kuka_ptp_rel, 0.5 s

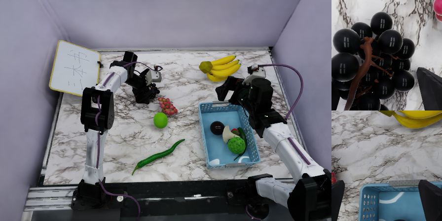R joints 10 66 46 -2 -3 20, 368 -221 210, 90 20 -38, 7 -94 -34, 89. L joints -13 138 114 -51 37 62, 479 117 23, 7 -63 -78, -99 -15 3, 89. Camera -145 47 964, 49 -2 -87, -3 -100 0

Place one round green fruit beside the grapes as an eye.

L: PTP_REL {A1 -0.88, A2 -1.31, A3 14.59, A4 -14.90, A5 -2.14, A6 -2.63}
L: GRIP(89.2)
